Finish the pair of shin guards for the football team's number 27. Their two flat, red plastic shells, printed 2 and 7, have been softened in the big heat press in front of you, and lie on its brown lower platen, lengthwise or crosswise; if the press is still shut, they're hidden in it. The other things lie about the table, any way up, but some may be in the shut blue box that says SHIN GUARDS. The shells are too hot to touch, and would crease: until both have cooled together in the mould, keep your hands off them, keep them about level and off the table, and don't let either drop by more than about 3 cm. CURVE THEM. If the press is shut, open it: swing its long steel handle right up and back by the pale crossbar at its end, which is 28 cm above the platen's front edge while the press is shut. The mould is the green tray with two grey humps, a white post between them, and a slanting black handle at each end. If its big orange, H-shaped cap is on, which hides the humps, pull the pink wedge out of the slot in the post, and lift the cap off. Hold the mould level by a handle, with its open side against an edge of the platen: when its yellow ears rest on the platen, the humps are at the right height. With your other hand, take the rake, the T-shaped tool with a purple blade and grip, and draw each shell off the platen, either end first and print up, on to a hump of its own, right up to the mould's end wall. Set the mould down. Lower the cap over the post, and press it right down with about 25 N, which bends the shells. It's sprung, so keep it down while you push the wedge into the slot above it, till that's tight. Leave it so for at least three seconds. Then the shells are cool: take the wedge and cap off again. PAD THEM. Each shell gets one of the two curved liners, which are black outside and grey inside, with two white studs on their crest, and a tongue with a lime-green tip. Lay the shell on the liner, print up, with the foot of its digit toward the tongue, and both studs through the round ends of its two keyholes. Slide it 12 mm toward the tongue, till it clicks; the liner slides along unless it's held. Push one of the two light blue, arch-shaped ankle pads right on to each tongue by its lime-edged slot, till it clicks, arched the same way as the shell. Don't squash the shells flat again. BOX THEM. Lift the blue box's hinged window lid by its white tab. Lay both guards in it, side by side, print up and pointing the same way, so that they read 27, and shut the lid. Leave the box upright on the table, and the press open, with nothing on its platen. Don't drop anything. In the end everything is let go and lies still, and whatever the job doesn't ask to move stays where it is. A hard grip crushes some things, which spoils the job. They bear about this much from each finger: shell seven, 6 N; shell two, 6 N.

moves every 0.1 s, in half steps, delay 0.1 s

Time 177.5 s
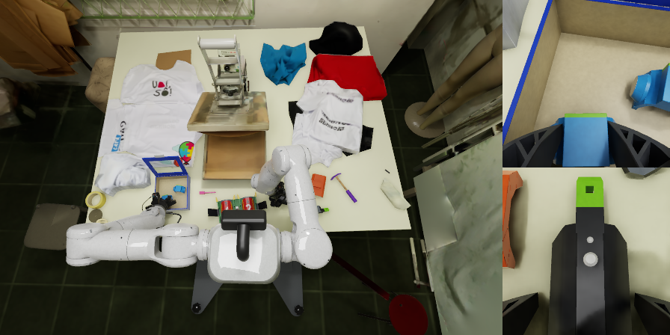C572 R536835311541591490477500403071e532699316 L381827309486582555597500525043e370700247

R502506496
R502506496
R502506496
R502504496 L500500502500498500460
R502502496 L500500500500498500460
R502502496 L500488498500500500469
R502502496 L500478498500500500469
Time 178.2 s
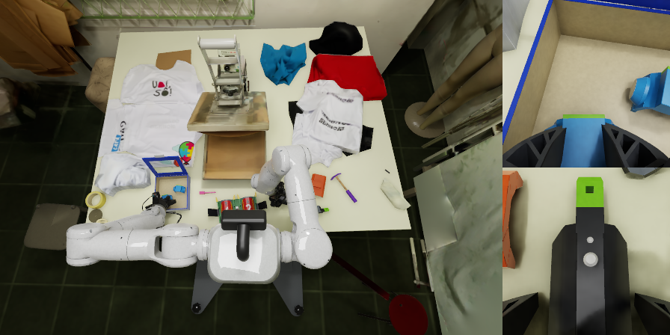C572 R536835311541591490477500403071e532699316 L381826310486582556597500525030e370698247

R500502496 L498470500500500500471
R500502496 L498466502500500500471
R502502496 L498466502500500502471
R502502496 L498466502
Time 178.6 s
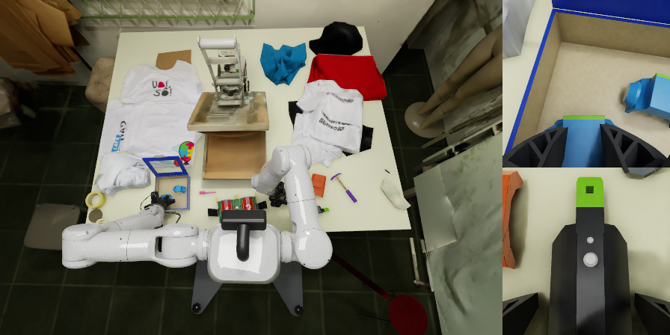C572 R536835311541591491477500403071e532699316 L382820309486582555597500525030e371694245

R500502496500500500478 L498468500
R500502496500500500478 L498468500502502500490
R500502496500500502487 L500468500
R500502498500500502492 L498466500
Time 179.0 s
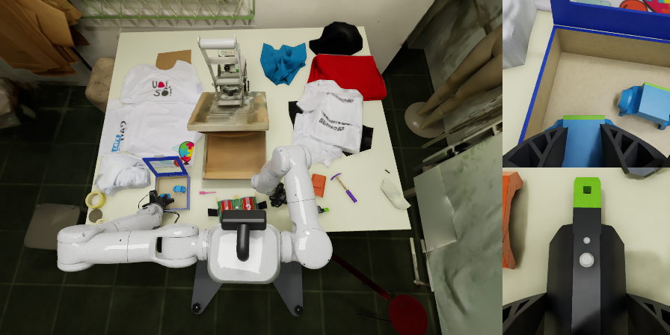C572 R536835311541591491477501403057e532699316 L382814309487582556597500524030e372688244

R500502498498500500492 L500466500500502502490
R500502498498500500492 L498470502
R500502498 L504472500502512502490
R500504496 L512472497502520502490
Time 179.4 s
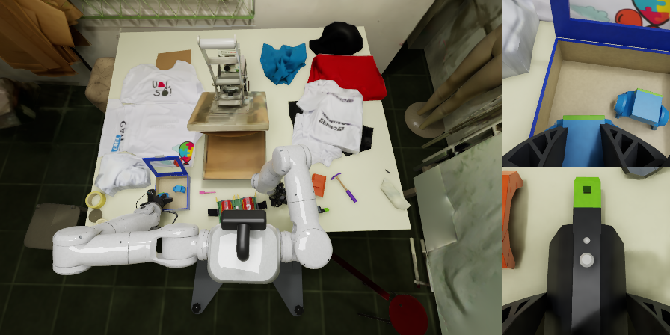C572 R536835311541591490477500403057e532699316 L383809310489582557598500519030e374683242

R500504496 L511478491502518502490
R500502496 L502490492500508502490
R500502496 L496498494
R498492498 L498500496
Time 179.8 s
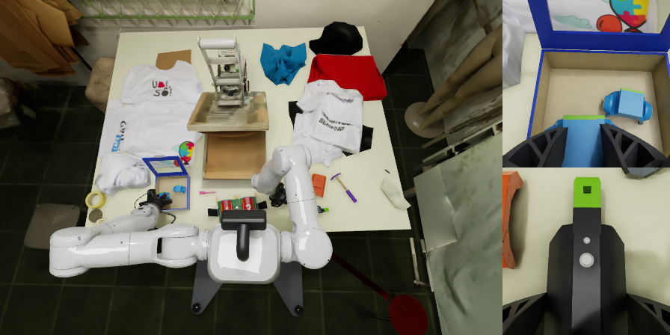C572 R537835311541591490477500403057e532698316 L384806309493581558599501511030e375679241

R498480498
R496470500500502502490
R496468500
R496470500
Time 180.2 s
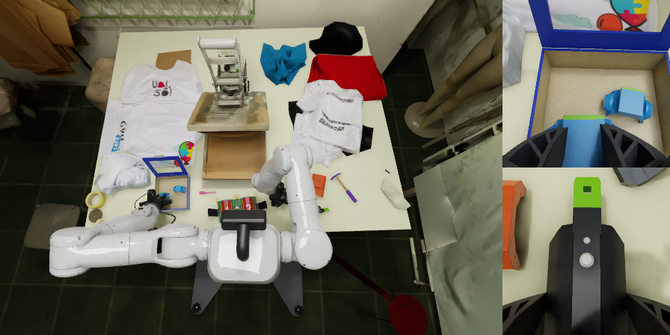C572 R536830311541591490476500403057e533694316 L384806309492581558599501512030e375679241

R494470498500502502490
R494470498
R496478500
R490480499500506502490
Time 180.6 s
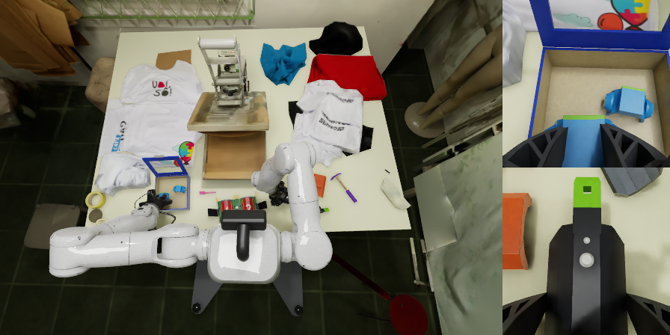C572 R535825311540591490476500403057e534689315 L384806308492581558599501512030e375679241

R484478497500510504490
R480476501502510506490
R482476499500508506490
R482474499500508506490e497472490
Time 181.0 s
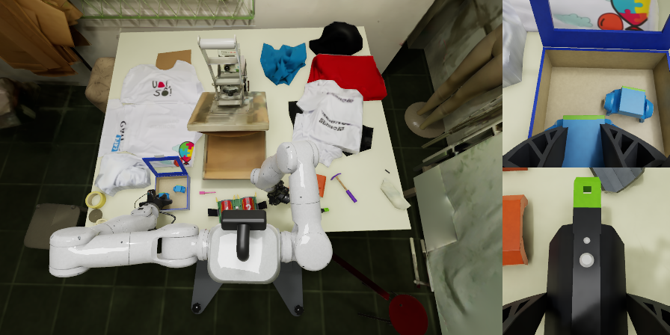C572 R532820311536592487470499405057e535685314 L384806309492581558599501512030e375679241

R480474499500508506490e495470490
R482476501502508504490
R480478501502508506490
R480476501500508506490
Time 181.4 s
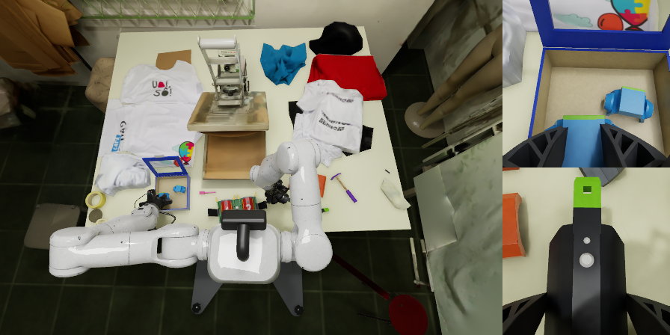C572 R529816311532594485464498407057e535680312 L384806309492581558599501512030e375679241

R480476501500510506490
R480476501500510506490
R480476499500510506490
R480478499502508506490e499476488
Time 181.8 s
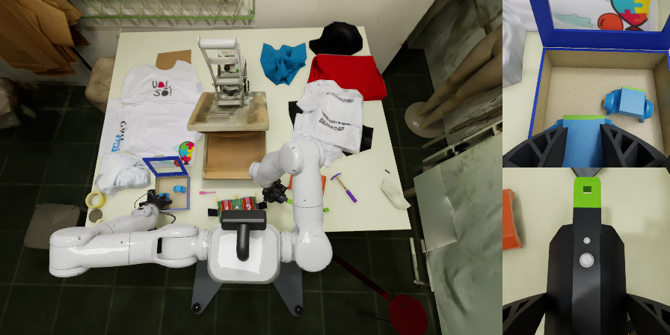C572 R525811311527595483457496410057e537676311 L384806309492581558599501512030e375679241

R482480499502506506490e497478488
R490486499
R490488499500504502490
R488486499500506504490
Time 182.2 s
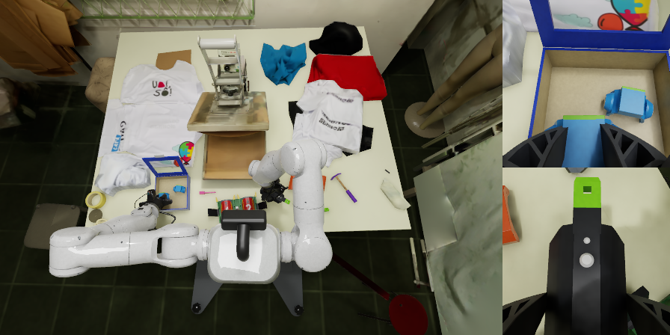C572 R522808311524596482454495411057e537672309 L384806309492581558599501512030e375679241

R488486499500506504490
R488486499500506504490
R488488499500506504490
R490488499
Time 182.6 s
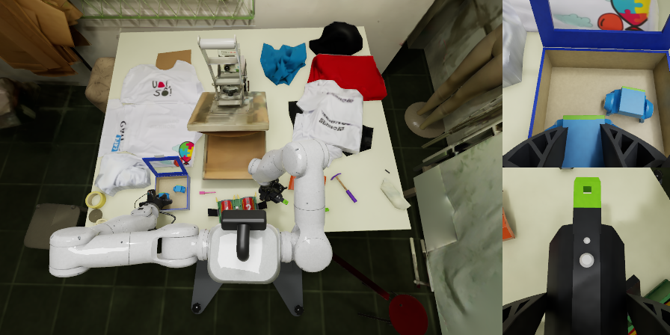C572 R520805311520596482451494413057e538671308 L384806309492581558599501512030e375679241

R492490500500504502490
R492490500
R492492500500502502490e492490494
R492492498500502502490
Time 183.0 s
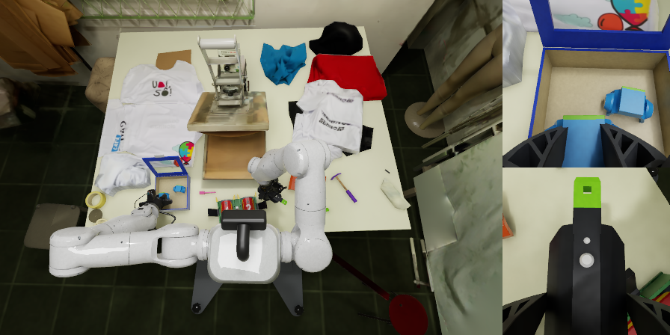C572 R518804310519596481449493414057e538669307 L384806309492581558599501512030e375679241

R496494500500502502490
R496494500
R496494500500504502490
R494494500
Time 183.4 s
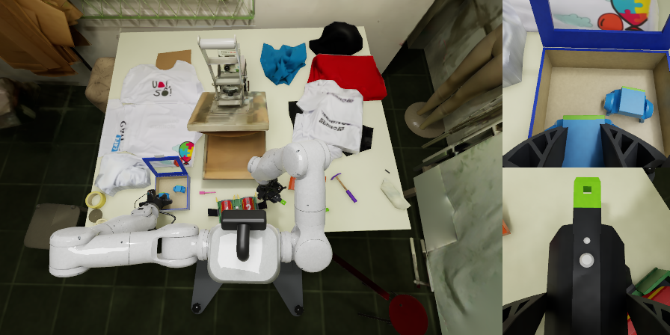C572 R518802310517597480448492415057e538668306 L384806309492581558599501512030e375679241

R494494500
R494492500500502502490
R494492500
R494494500500502502490
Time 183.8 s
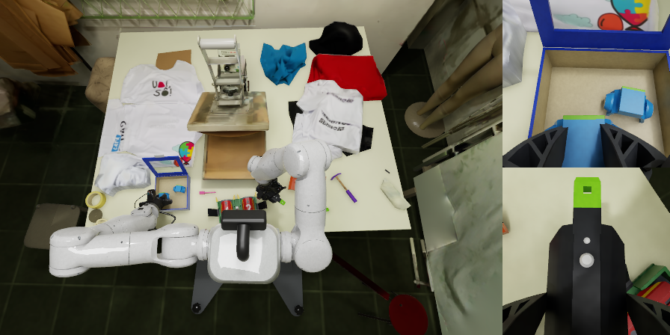C572 R517801311516597480446492416057e538667306 L384806309492581558599501512030e375679241

R492494500
R494494500500504502490
R496496500506542494490
R498498500507546490490e471488488
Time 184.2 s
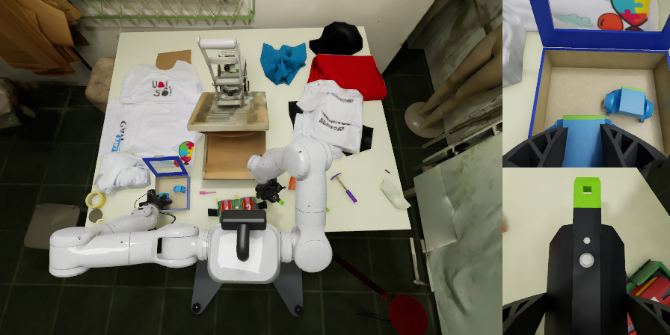C572 R515800310514597480435493424057e537666305 L384806309492581558599501512030e375679241

R504498500511562485490e455488483
R502500502517592479490
R506500502517608475490
R506500502511566483490
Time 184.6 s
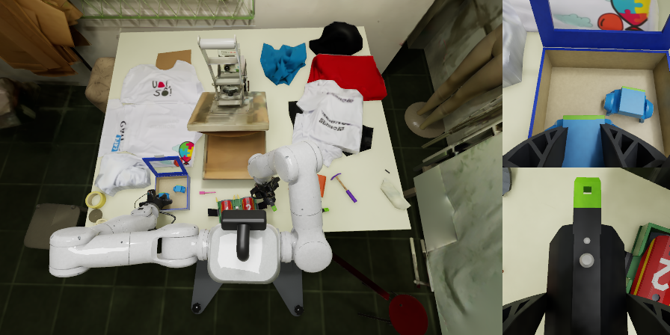C572 R515800310514597480405507471057e530664302 L384806309492581558599501512030e375679241

R506498502504524492490e500500500
R504498502e514502505
hold
hold
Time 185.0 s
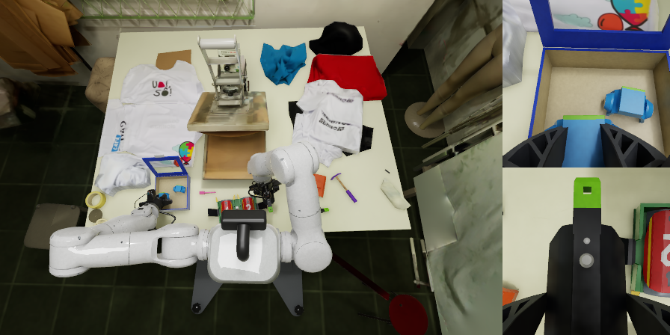C572 R516800311515597480402511481057e528664301 L384806309492581558599501512030e375679241

hold
hold
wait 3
L506498502500504500490e500498502
L520496503502516502490e502494508
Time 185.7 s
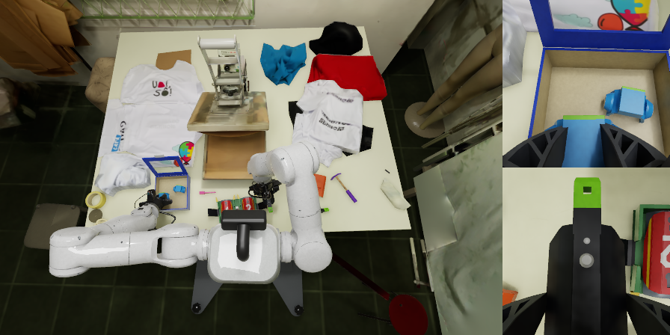C572 R516800310515597480402511481057e529664301 L384806309493581558599501511030e375678242

L540492502502534504490e503488516
L560492497500548504490e507482524
L579494488500558504490e508480533
L594498475498564504490e508482539
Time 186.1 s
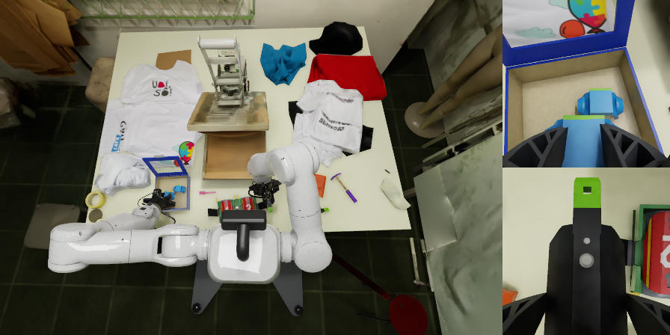C572 R516800310515597480402511481057e529664301 L396803310509580560598505479030e376676246

L601502458496568502490e510482543
L599504443494568500490e510484545
L592506433492564498490e510488545
L580506434492556496490e508492540
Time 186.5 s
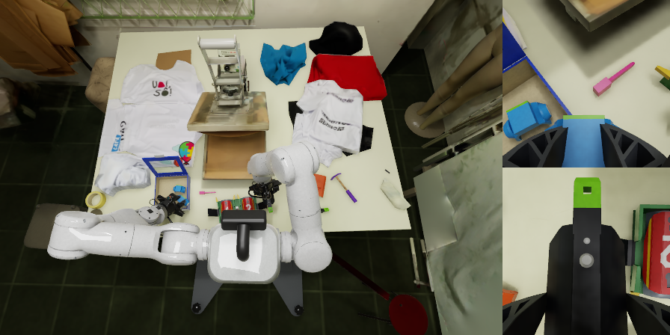C572 R516800310515597480402511481057e529664301 L417803300536581547576504435030e378673254

L559506441492544498490e506496532
L534504460494526498490e505498518
L513502483496510500490e502498508
L502502496
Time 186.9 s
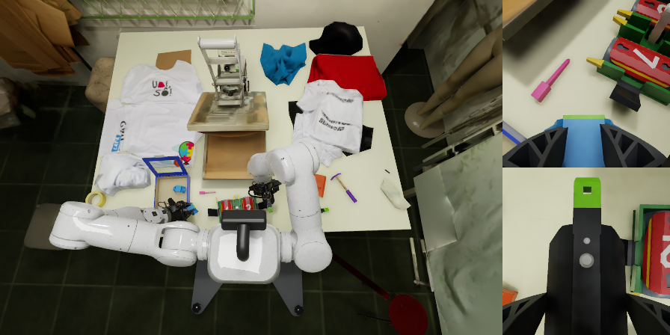C572 R516800310515597480402511481057e529664301 L425804293546582535561500421030e379672259

hold
hold
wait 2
R482506501502504502490e504508508
R438520503503514510490e517528525
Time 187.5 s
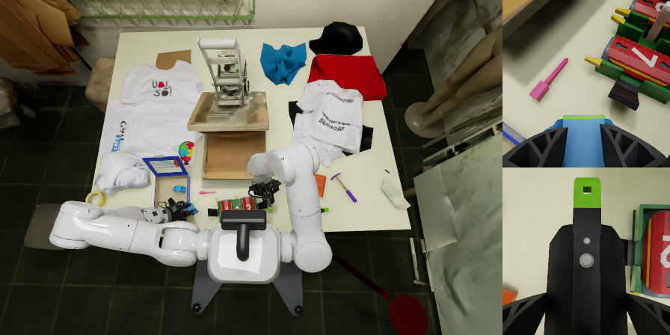C572 R515801311515597481402511482057e530666303 L425804292545582535561500421030e379672259

R386532502501532518490e532556544
R356530494495550520490e545582557
R353520484485564517490e555598557
R371504475473572513490e557606547
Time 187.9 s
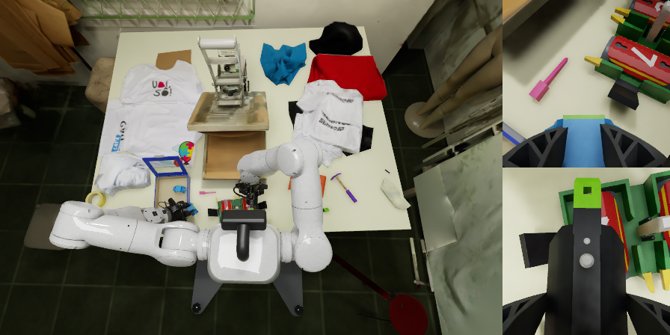C572 R490806309497597476401501516057e537679311 L425804292545582535561500421030e379672259

R400490470466570504490e554602535
R429482472464558500490e545584523
R455484481474536503490e528554510
R482492495490516501490e512522503
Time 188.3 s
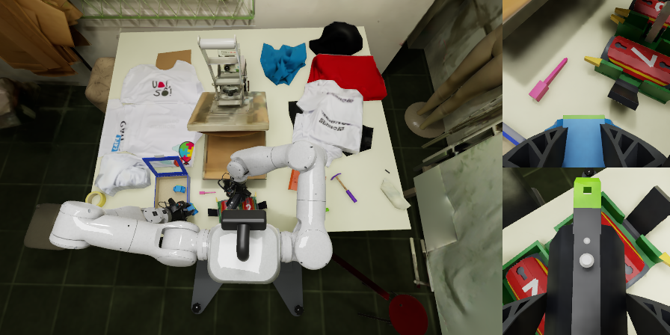C572 R476804304483590459415509552057e545694317 L425804292545582535561500421030e379672259

R494498500
hold
hold
hold
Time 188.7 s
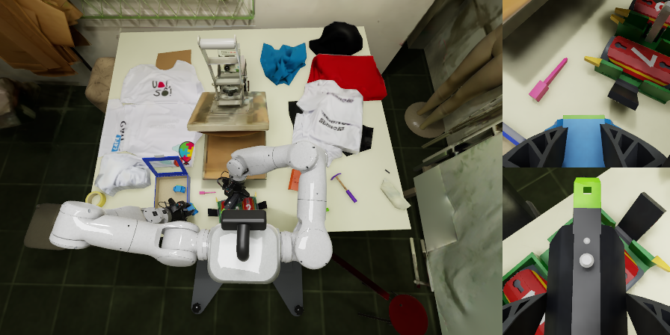C572 R475804304483589458416509554057e546699317 L425804292545582535561500421030e379672259

hold
R480504501498504506490e500516502
R432518506491518520490e498556506
R383530513482534531490e496598504
R371538523476544535490e494622498
R388538526478544531490e495614488
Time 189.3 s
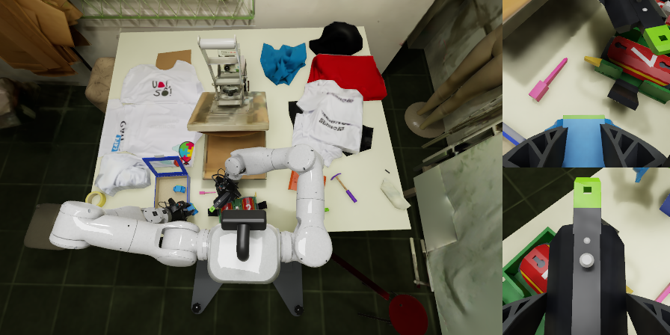C572 R455809306458579456428501570057e546711318 L425804292545582535561500421030e379672259

R431530522485532519490e497578488
R471512510493514510490e498534494
R492502504
hold
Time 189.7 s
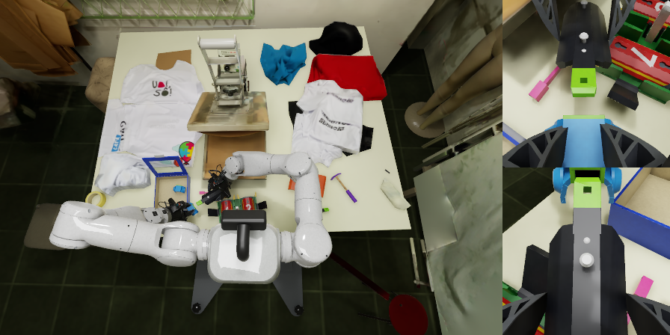C572 R447813309445572458439500579057e545723316 L425804292545582535561500421030e379672259

hold
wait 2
R500496500502498496490
R500494500505498490490
R500492500509500490490
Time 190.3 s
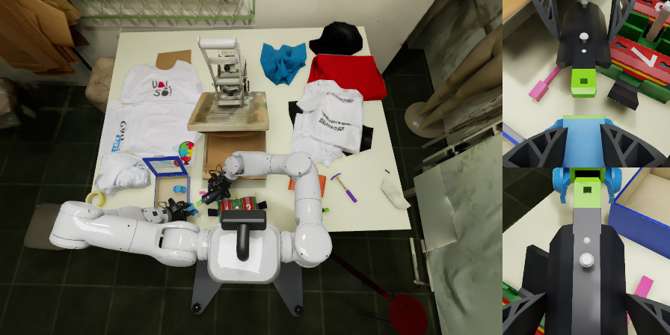C572 R447812309447574458439501579057e545722316 L425804292545582535561500421030e379672259

R498492500509500490490
R500494500506498492490
R500492500506498492490
R500494500507500490490
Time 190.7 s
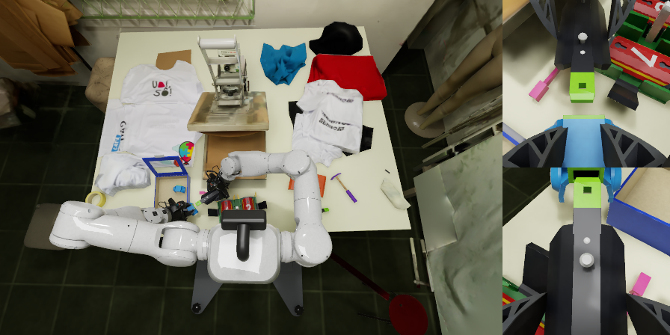C572 R447811309452579462439501579057e543718317 L425804292545582535561500421030e379672259

R498492500509498490490
R498492498509498490490
R500494500506500492490
R500494500506500492490
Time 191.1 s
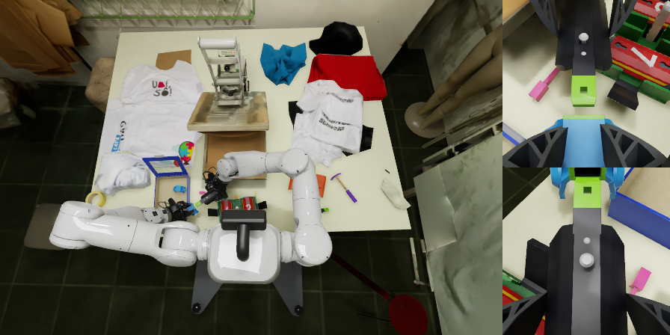C572 R447810309457584466439501579057e540715317 L425804292545582535561500421030e379672259

R500492502509498490490
R498490500509498490490
R498492500509500490490
R498492500506500492490
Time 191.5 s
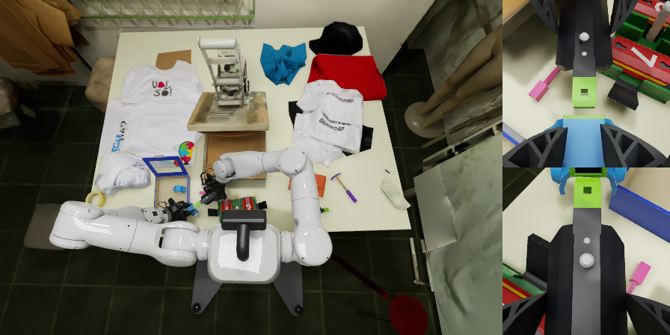C572 R447809309463588471439501579057e538712317 L425804292545582535561500421030e379672259

R496494498
hold
hold
hold
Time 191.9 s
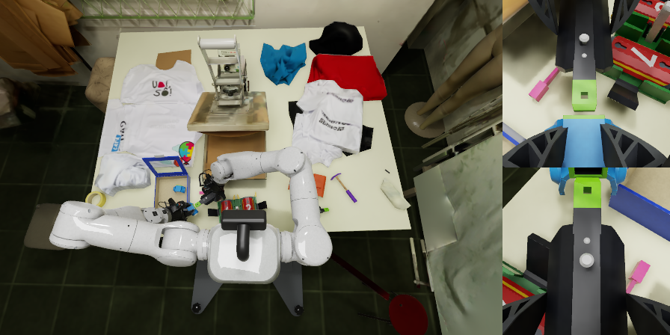C572 R447808308465589472439501579057e537711317 L425804292545582535561500421030e379672259

R498498500
R496498498
R494498496
R492500496
R492500496
R494500498
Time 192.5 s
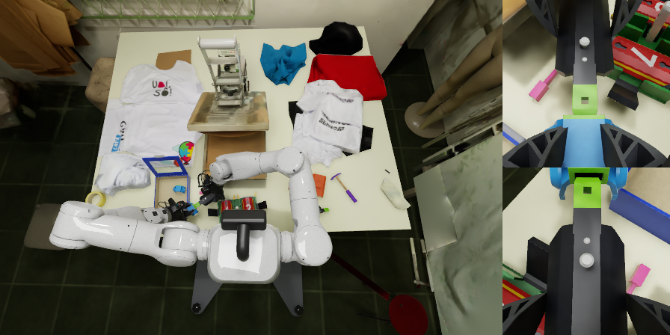C572 R445808308465589472438501579057e536711317 L425804292545582535561500421030e379672259

R496502498
R494502496
R494502494
R492500494
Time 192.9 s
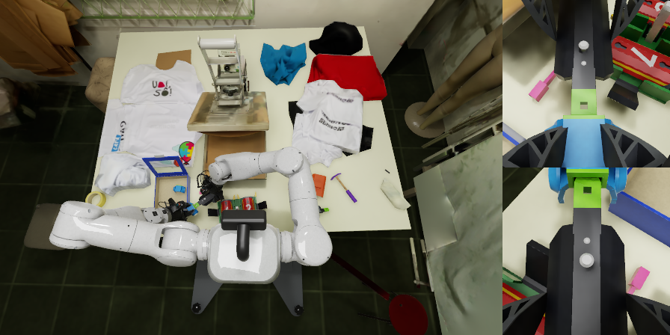C572 R445808307465589472439500579057e535711317 L425804292545582535561500421030e379672259

R492500494
R494502496
R496502498
R494502496
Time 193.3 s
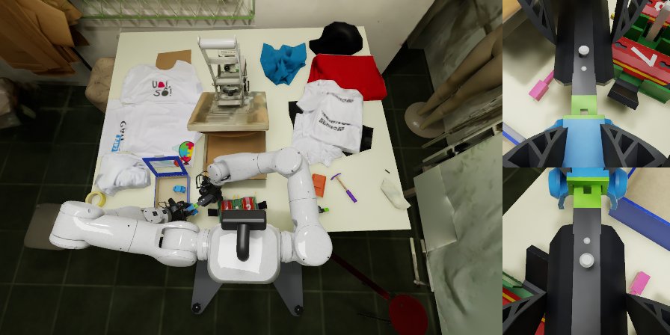C572 R444808306465589472438501579057e534712317 L425804292545582535561500421030e379672259

R492502494
R494502494
R494502496
R496502496
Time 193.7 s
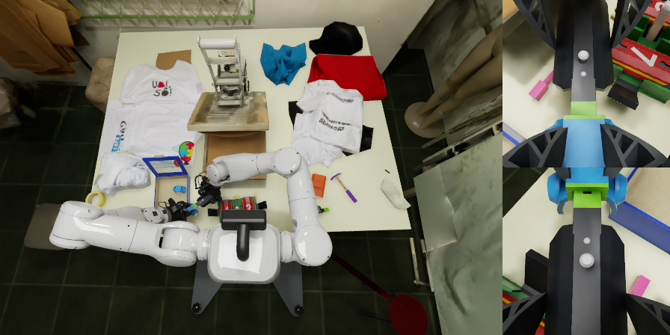C572 R442808306465589472439500579057e533712317 L425804292545582535561500421030e379672259

R494502496
R494502494
R492500492
R490500491
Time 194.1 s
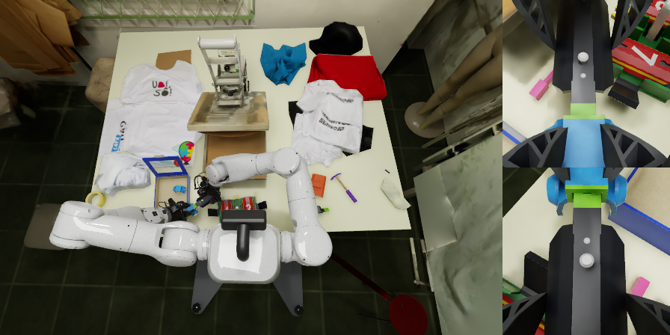C572 R442808305465590472439501579057e533712317 L425804292545582535561500421030e379672259

R490500491
R492500494
R492500494
R492500492
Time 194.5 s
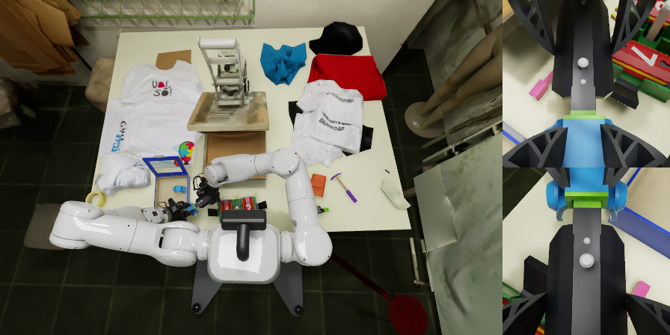C572 R441808304465589472439501579057e532712317 L425804292545582535561500421030e379672259

R490500491
R490500491
R492500494
R492500494
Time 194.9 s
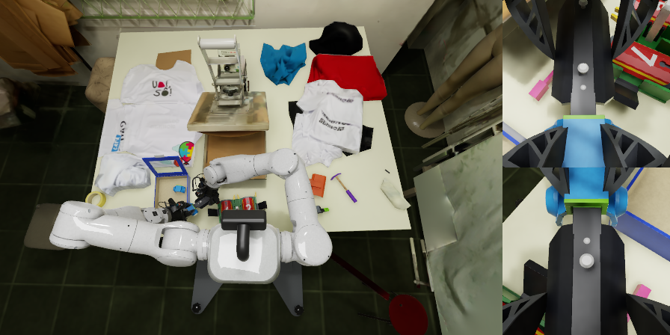C572 R440808304465590472439501579057e531712316 L425804292545582535561500421030e379672259

R492500494
R492500494
R494498494
R494498494
R494498494
R494498494
R494498494
R494498494
R494498494
R494498494
R494498494
R494498494
R498500498
R504500502500500500490
R502500502500500500515
R502500502500500500515
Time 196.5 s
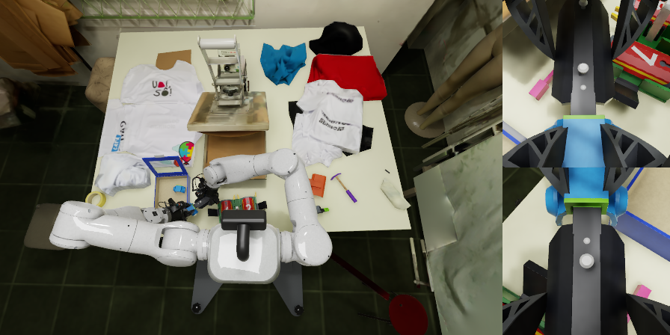C572 R440808304465590472439501579060e531713316 L425804292545582535561500421030e379672259

R500502502500500500511
R500502502
R500500500
R502500498
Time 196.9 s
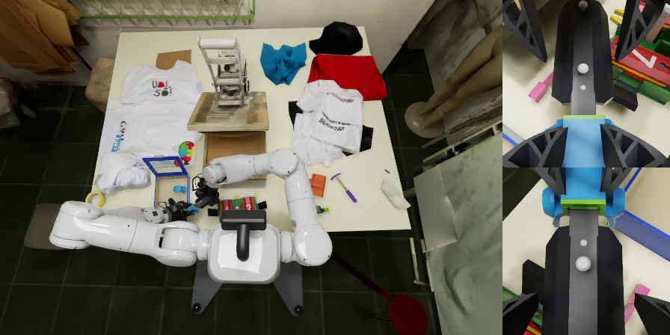C572 R440808304465590472439501579071e531712316 L425804292546582535561500421030e379672259

hold
R513466511
R525428521
R523406525
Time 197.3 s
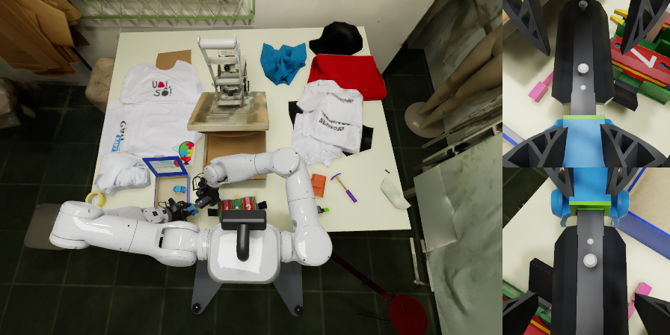C572 R442802305466590472439501579071e534708317 L425804292546582535561500421030e379672259

R519404519
R509442511
R502480506
hold
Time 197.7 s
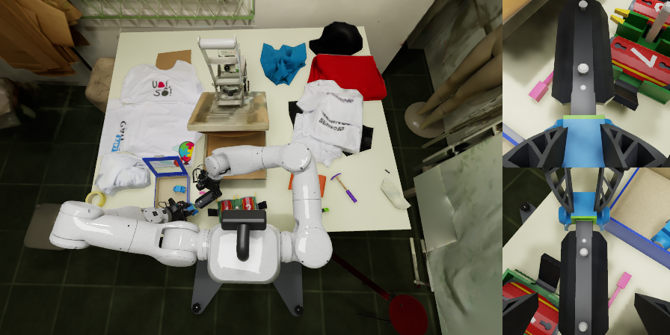C572 R445790308465590472439500579071e539701317 L425804292545582535561500421030e379672259

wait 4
R502502498500498500500e502502500
R506504492500490504500e508508500
R515506485500478508500e518516503
R527510477497468510500e526522503
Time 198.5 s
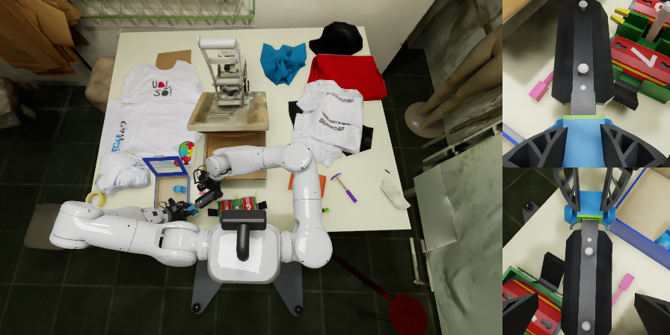C572 R446790306465589470432499574071e541702318 L425804292545582535561500421030e379672259

R540514474499460510500e532528502
R555522475502454508500e536534500
R569528476502448506500e540538498
R583534483506444502500e542538496
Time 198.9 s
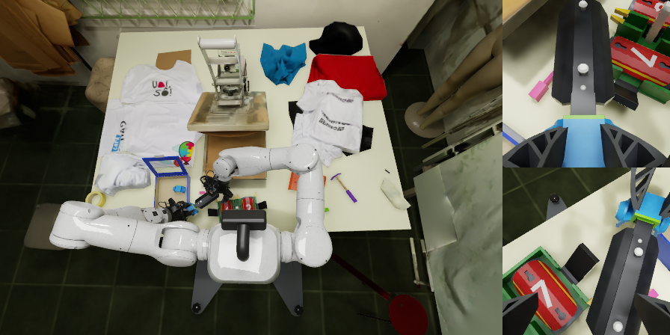C572 R458795301473587460412494546071e548708318 L425804292545582535561500421030e379672259

R593540491508444498500e542538494
R598542499510446497500e540536492
R598542511512450493500e541534490
R591538517512454493500e535530490
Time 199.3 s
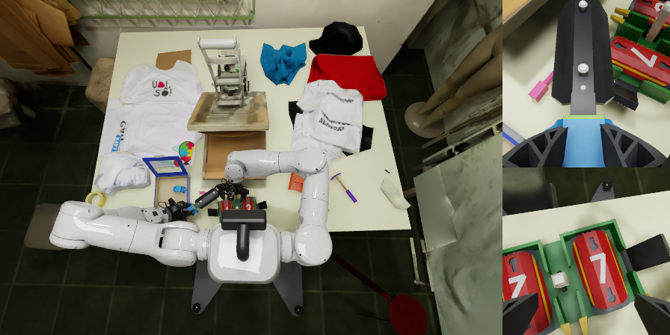C572 R478803302493591460400495507071e555715317 L425804292545582535561500421030e379672259

R575532518510462493500e529524492
R559524517508472492500e522518493
R533512512506484496500e512512495
R512504505502494498500e506506498
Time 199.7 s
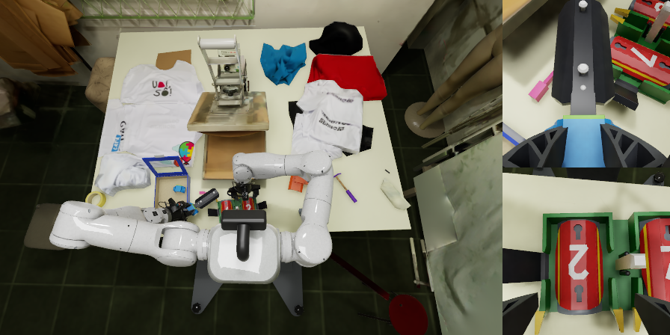C572 R491808305505594466401500486071e560719315 L425804292545582535561500421030e379672259

hold
hold
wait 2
R500512494
R503522490
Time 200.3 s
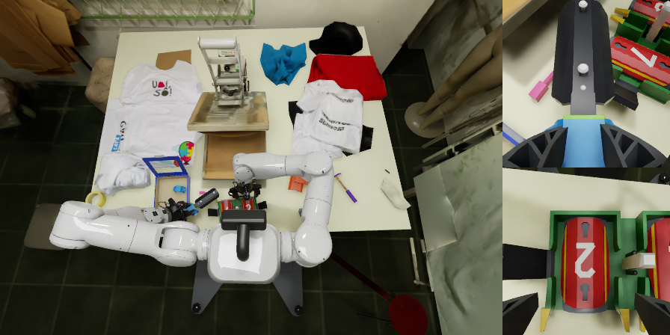C572 R491809305505594466401500485071e560720315 L425804292545582535561500421030e379672259

R505528486
R505528486e492490504
R505528486e490488505
R508526492
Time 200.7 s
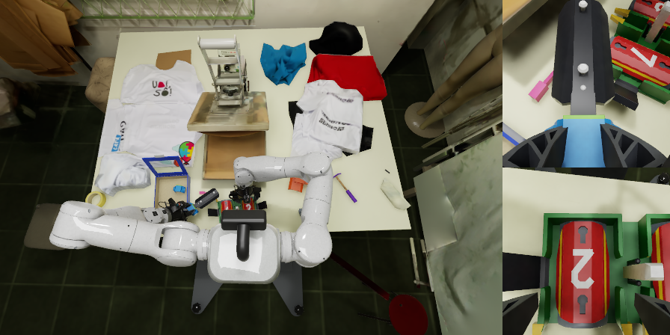C572 R491814302505594466401500485071e559721315 L425804292545582535561500421030e379672259

R507526490
R505528488
R503530488
R503530490
